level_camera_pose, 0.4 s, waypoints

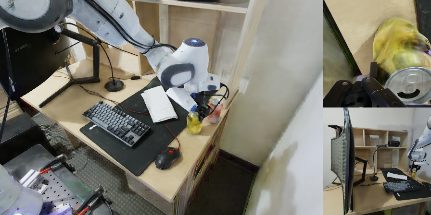R 147 533 590, 14 98 10, -56 -1 83, 64. Camera 632, -1 64 77, 100 1 0
R537633397514598510444499583064

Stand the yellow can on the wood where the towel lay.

R535617396514598510443500582064
